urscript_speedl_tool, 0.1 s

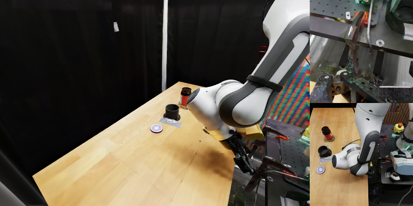R 360 430 294, 67 70 -25, -37 3 -93, 88. Camera 460, 0 50 87, 100 0 0

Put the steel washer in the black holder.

speedl(in_tool([0.014, 0.000, 0.058, 0.00, 0.00, 0.00]), a=5)
rq_move(0)
